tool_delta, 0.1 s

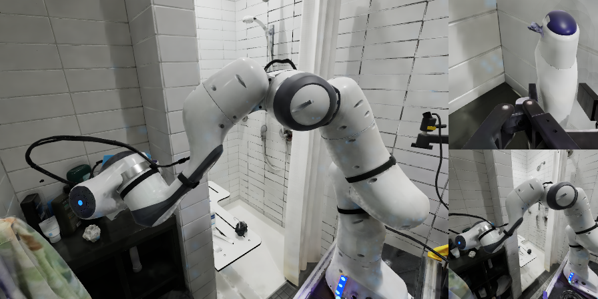R -270 363 694, 9 37 93, 100 -1 -9, 50. Camera 639, -2 34 94, 100 4 0

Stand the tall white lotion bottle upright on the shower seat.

R502496523500499500500
